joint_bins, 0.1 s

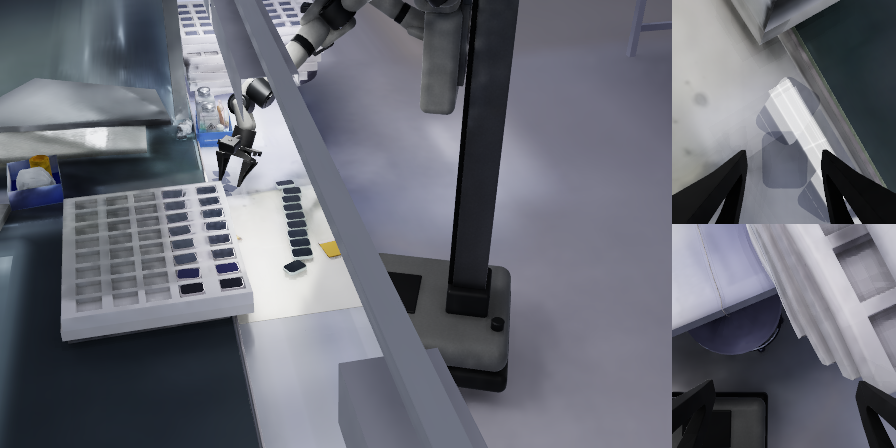R joints 18 29 26 -141 55 89 20, 433 -307 145, 50 -1 -86, 0 -100 2, 89. L joints -47 -29 106 -63 -27 22 19, 510 384 43, 22 45 -87, 98 -12 18, 47. Torso joints 642. Base. Camera -114 2149 1079, 17 -83 -53, -98 -20 0

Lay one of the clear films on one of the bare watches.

128 128 128 128 128 128 128 252 128 130 126 129 128 128 128 139 128 128 128 128
